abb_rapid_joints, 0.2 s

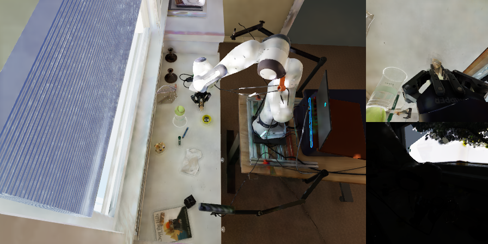R joints 3 9 -23 -141 27 136 -146, 418 -104 36, -8 30 -95, -96 -28 -1, 22. Camera 473 728 1394, 4 -46 -89, -100 -7 0
MoveAbsJ [3.3,9.1,-22.8,-140.6,26.6,136.0,-146.3], vmax, fine, tool0;
g_MoveTo 22.3;

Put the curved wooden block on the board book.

MoveAbsJ [6.2,2.8,-21.6,-142.1,23.0,133.3,-138.2], vmax, fine, tool0;
g_MoveTo 0.0;
